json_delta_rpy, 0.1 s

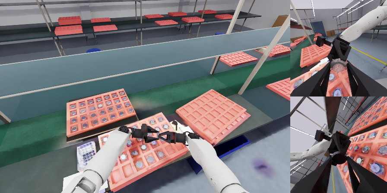R 587 -42 220, 8 100 5, 57 0 -82, 42. L 588 -27 225, -8 -100 -5, -98 9 -15, 43. Base. Camera 157 60 948, 74 -1 -68, -1 -100 1

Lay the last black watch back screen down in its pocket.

{"right": {"position": {"x": -0.1, "y": -0.6, "z": -0.8}, "grip": 0.35}, "left": {"position": {"x": -0.2, "y": -0.1, "z": -0.7}, "grip": 0.36}}
